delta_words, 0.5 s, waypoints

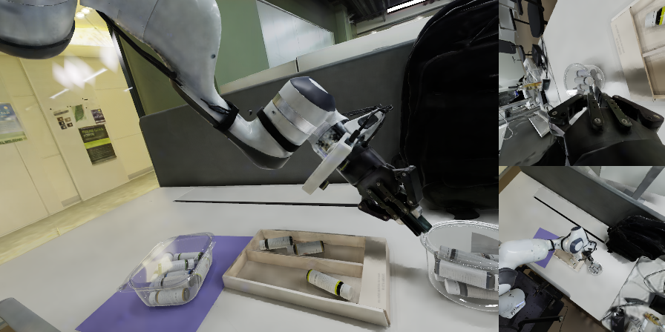R 233 256 368, 39 73 -56, -42 69 59, 6. Camera 341, -6 24 97, 97 22 0

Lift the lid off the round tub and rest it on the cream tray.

R left 2 up 2 away 4 ccw 1 open 15
